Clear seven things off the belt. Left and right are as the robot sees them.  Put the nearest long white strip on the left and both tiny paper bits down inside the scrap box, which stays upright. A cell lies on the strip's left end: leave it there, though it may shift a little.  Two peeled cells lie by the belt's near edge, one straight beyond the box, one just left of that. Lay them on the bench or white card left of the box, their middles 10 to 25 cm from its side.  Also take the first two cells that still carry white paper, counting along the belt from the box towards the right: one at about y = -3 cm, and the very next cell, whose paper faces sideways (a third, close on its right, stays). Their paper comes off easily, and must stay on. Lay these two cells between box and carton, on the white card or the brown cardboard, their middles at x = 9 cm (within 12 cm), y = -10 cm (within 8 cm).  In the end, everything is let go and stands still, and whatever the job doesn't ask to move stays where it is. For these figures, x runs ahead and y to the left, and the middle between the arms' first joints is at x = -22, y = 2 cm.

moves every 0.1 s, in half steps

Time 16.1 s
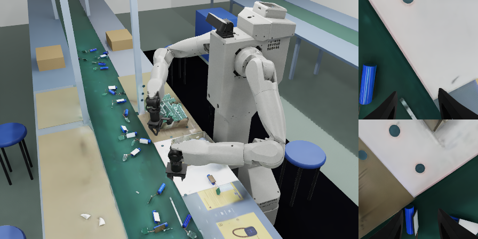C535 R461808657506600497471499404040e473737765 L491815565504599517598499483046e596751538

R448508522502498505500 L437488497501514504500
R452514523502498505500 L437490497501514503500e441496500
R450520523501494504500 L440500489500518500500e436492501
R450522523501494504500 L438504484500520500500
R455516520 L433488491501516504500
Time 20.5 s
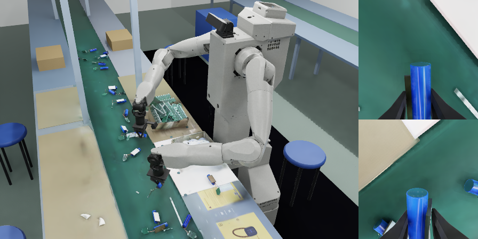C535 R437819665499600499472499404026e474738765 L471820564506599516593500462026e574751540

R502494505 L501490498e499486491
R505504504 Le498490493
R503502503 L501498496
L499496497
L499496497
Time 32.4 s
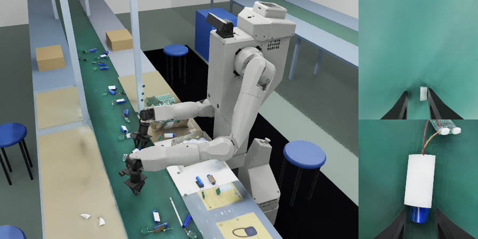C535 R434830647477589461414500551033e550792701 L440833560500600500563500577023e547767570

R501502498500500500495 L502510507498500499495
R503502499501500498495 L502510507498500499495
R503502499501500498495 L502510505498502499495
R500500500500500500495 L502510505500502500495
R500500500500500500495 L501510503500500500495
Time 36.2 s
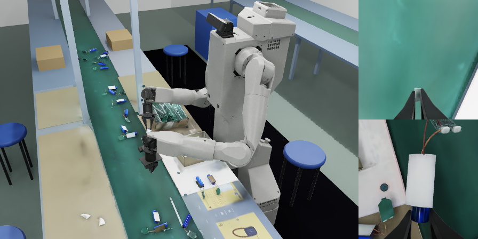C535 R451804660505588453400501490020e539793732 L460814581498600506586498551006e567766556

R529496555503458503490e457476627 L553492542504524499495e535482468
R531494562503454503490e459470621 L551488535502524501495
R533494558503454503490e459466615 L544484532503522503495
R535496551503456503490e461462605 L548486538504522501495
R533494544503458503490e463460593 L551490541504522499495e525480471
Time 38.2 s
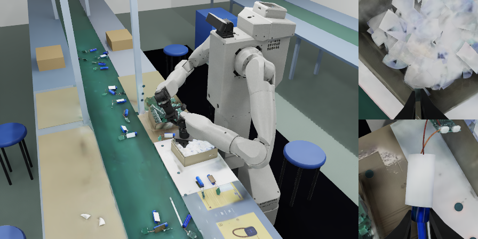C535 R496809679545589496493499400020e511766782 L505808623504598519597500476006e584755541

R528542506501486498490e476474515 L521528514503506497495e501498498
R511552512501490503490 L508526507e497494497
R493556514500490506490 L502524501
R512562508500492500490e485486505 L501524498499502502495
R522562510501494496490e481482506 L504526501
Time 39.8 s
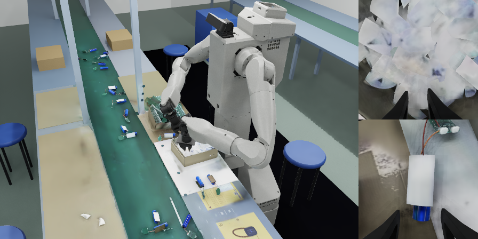C535 R502826681546589502505499400047e505760784 L508815625505598520596500473022e585755541

R473438499 L500462500
R465420496e449450507 L501450498
R473422497499500502508e446444509 L494448494
R477426498501500503508e450444510 L494454492e483472481
R481452500 L498474495e486478485
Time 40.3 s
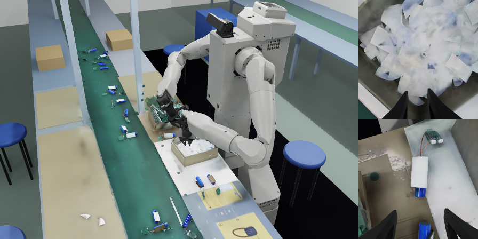C535 R497809681546589501505499400054e497752785 L508805626506598520596500473022e583753540

R488482498 L496486494
L495494496
R508504503 L499498496
hold
hold
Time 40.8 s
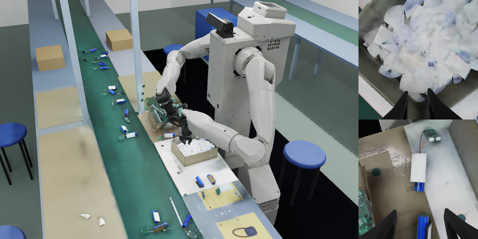C535 R497808681545589501505499400054e496750785 L508804625505598520596501473022e582751539

hold
hold
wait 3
L497484480498496499500
L491468459498492499500
L487474436496488501500
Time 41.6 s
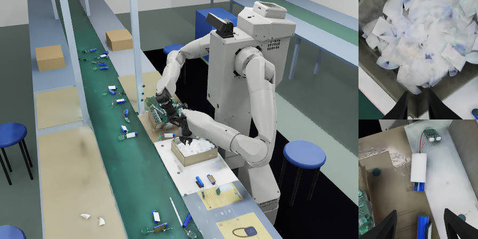C535 R497808681545589501505499400054e496750785 L507801620505598519597500476022e584749537

L481490421493486502500
L486502421494486500500
L491504446496492499500e514470479
L493508449496492499500e512472483
L486510438496490499500
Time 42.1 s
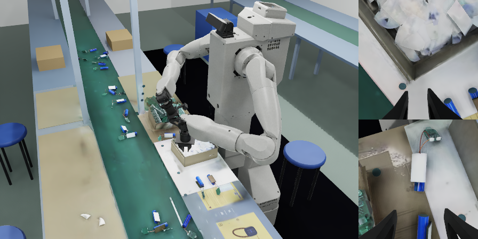C535 R497808681545589501505499400054e496750785 L504802605504599516599499486022e589741532

L480510425496488501500
L487510440496490501500
L492510444496490499500
L490512439496490499500
L485514429496488501500
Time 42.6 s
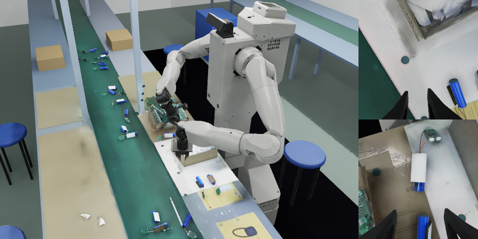C535 R497808681545589501505499400054e496750785 L500804590501599512600499496022e592737529

L490510444496490501500
L494510445496490499500
L489514441496490499500
L485516429496488499500
L490510444496492499500
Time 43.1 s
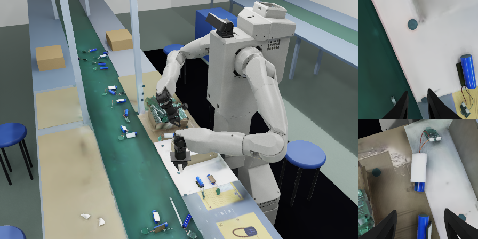C535 R497808681545589501505499400054e496750785 L497807574501600508600499506022e595734528

L491510446496492499500
L487512440497490501500
L484514426496486501500
L490508444496490501500
L491510448496492499505
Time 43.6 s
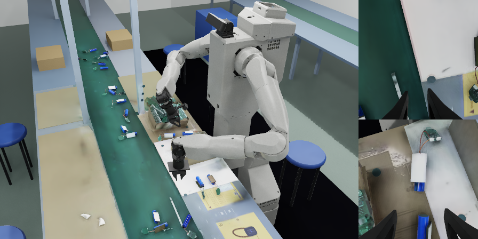C535 R497808681545589501505499400054e496750785 L495810560500600505599499515023e596733527

L488510443498490499505
L483514428496488501500
L486508449497492501500
L489514452498492499500
L486516449496492501500e495514507
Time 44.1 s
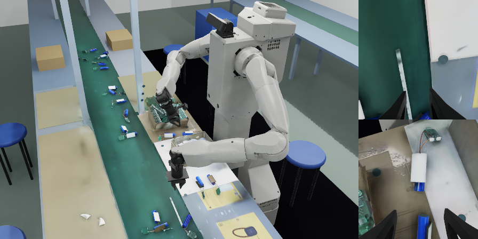C535 R497808681545589501505499400054e496750785 L492813545501600502597499524026e596733527

L484518443496490501500e493516508
L487516459498492499500
L498518482
L498522493500498500500
L496522494
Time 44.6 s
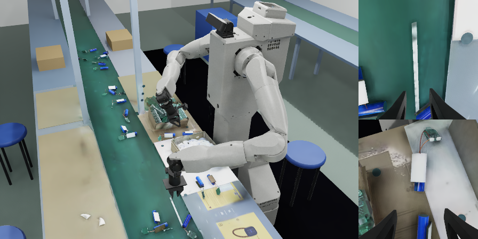C535 R497808681545589501505499400054e496750785 L489815536499600499596501529026e595734528

L498524495
L499522497503500499500
L498518499
L496518499500498500500
L496518499
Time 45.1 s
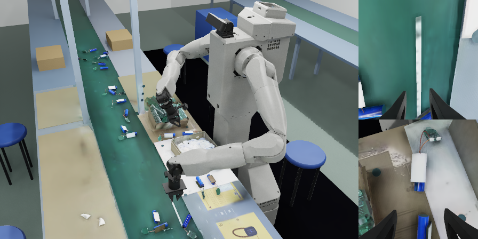C535 R497808681545589501505499400054e496750785 L489819534499600499595501531026e594736528

L498518499
L499514502
L501508504
L500504506
L500504506
L500504506
L500504506
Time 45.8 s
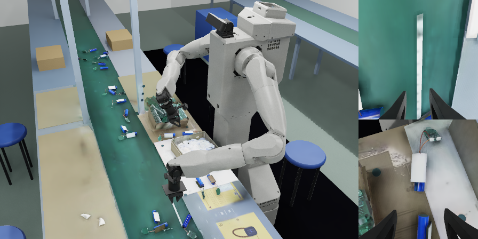C535 R497808681545589501505499400054e496750785 L489821533499600499595501532026e593737529

L498502506
L499502504
hold
hold
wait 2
L503520499500502500500
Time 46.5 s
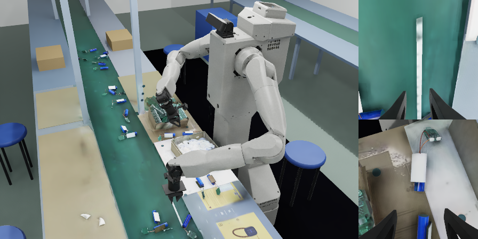C535 R497808681545589501505499400054e496750785 L488821534499600500595501531026e593737529

L504542501500504500500
L508548503
L508542507
L501522503
L499512497
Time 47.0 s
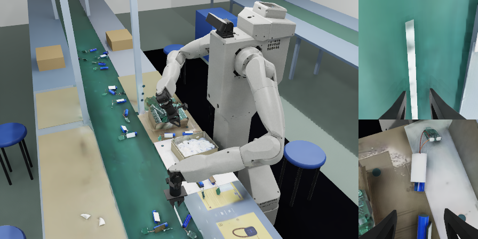C535 R497808681545589501505499400054e496750785 L490831535500600500596500529026e593741531

L497508497
L497508497
L498508499
L497508501
L498510499
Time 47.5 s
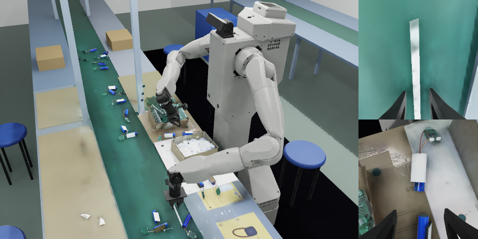C535 R497808681545589501505499400054e496750785 L489832534500600500596501529026e592741531

L498510499
L500508500500502500474
L500504500500502500474
L500504500500500500488
L500504500500500500495
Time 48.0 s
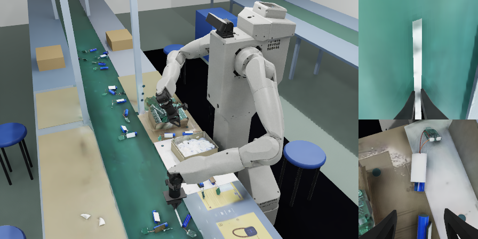C535 R497808681545589501505499400054e496750785 L489833534500600500596500529006e592742532

L500504500500500500495
L500504500500500500495
L498490506
L493478513
L486454527
L479432541
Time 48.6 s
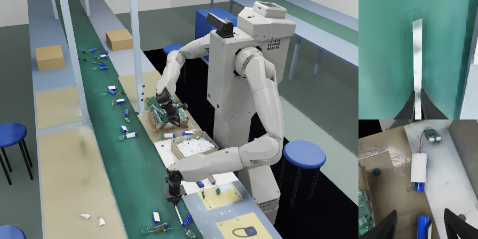C535 R497808681545589501505499400054e496750785 L489830539501600501596499528006e591742531

L475424534
L478422515
L488450498
L497476490
L500490494
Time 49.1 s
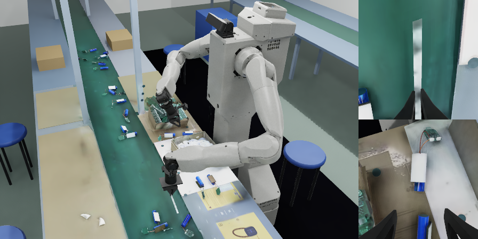C535 R497808681545589501505499400054e496750785 L485819543499600501596501528006e590739530

L502494494
L504494495
L503494497
L502494494
L501496498
hold
